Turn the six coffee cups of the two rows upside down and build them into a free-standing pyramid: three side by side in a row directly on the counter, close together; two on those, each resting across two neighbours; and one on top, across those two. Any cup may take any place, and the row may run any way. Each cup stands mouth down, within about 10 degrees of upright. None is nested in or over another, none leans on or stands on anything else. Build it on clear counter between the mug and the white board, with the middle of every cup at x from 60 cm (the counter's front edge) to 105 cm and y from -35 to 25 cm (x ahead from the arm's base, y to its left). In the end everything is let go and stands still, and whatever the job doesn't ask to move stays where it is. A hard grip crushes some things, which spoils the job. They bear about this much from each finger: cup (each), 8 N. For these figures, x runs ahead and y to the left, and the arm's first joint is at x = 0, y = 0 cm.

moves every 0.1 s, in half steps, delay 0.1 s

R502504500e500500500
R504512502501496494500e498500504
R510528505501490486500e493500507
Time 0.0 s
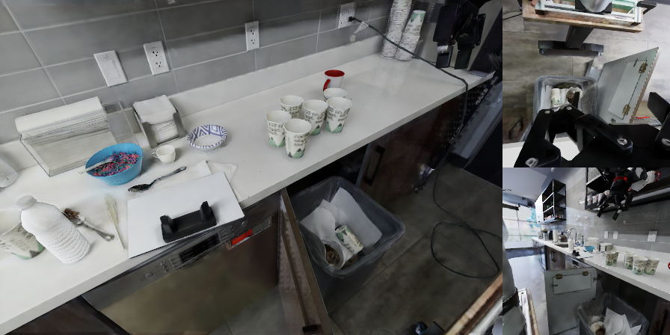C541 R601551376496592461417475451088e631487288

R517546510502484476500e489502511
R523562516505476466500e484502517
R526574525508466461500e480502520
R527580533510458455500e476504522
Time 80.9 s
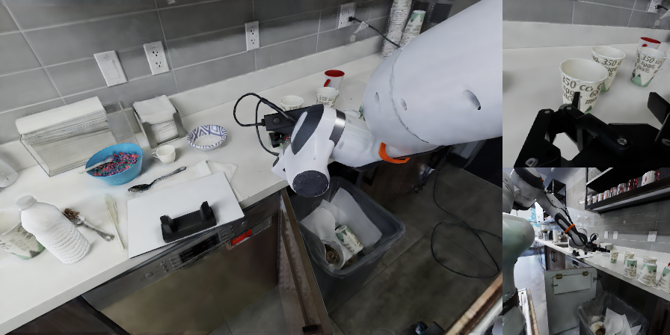C541 R529605420505524597599488498088e568515281

R459540532504500520500
R460534536505498513500
R464530537505498509500
R468526535505500507500
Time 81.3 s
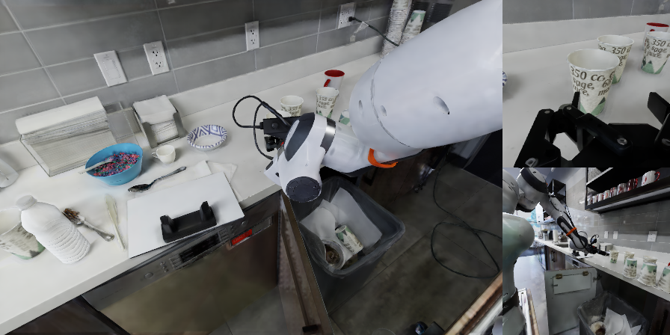C541 R525611420504525597600497497088e566518285

R475520530505500507500
R477516528505500507500
R479514528505500509500
R479514528505502509500
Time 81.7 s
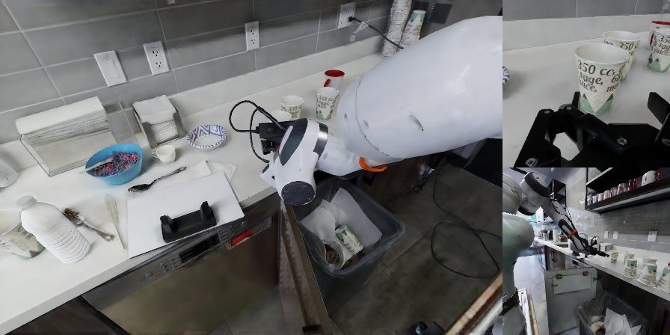C541 R522615422503524597600496498088e563521286

R479514528503502508500
R477516528503502506500
R481512526503502506500
R486508525503502506500
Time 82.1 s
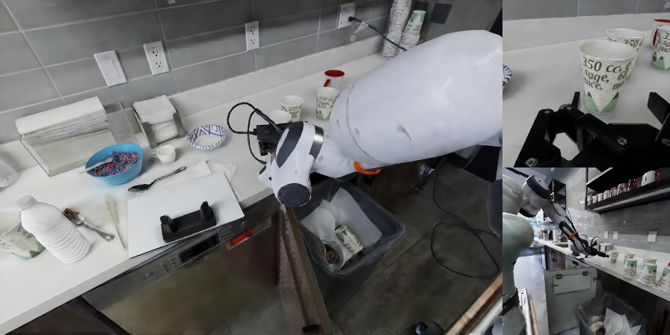C541 R520616423503524597600497498088e562523287

R490504523503502506500
R492502521504500504500
R492502521
R494502522
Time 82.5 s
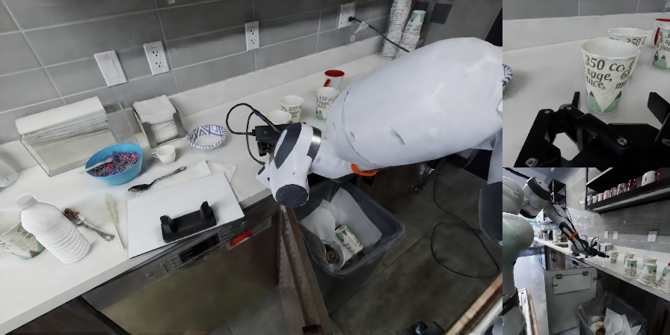C541 R520617423503524597600498498088e561525287

R494502518
R495502512
R495500506
R496500502
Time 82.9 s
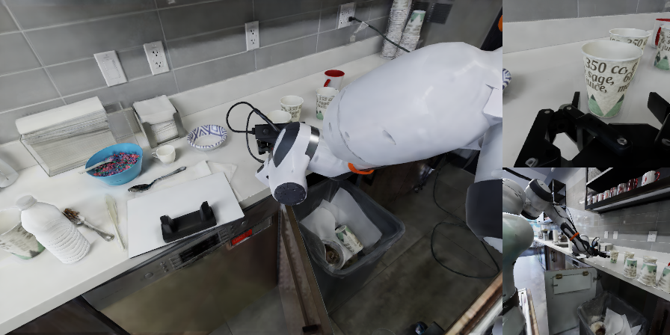C541 R519617426503523597600499497088e561526289

hold
hold
hold
hold
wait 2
